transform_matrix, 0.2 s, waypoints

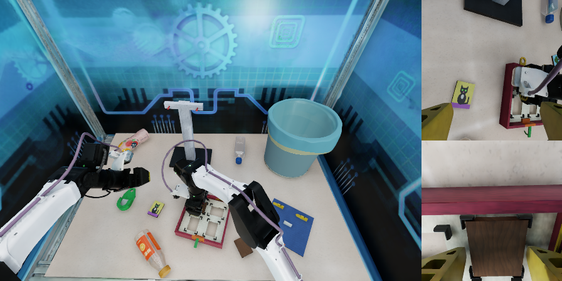R 337 6 32, 1 1 -100, 97 -24 1, 51. L 345 208 193, 45 -47 -76, -6 -87 49, 76. Camera -42 -63 807, 69 3 -72, 2 -100 -1
right matrix: 0.242 0.970 0.011 0.337 0.970 -0.242 0.008 0.006 0.011 0.009 -1.000 0.032; gripper: 0.051
left matrix: 0.891 -0.063 0.450 0.345 0.174 -0.868 -0.466 0.208 0.420 0.493 -0.762 0.193; gripper: 0.076

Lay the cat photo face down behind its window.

right matrix: 0.242 0.970 0.020 0.337 0.970 -0.242 0.019 0.007 0.023 0.015 -1.000 0.039
left matrix: 0.892 0.072 0.446 0.343 0.271 -0.875 -0.402 0.207 0.361 0.479 -0.800 0.181; gripper: 0.075
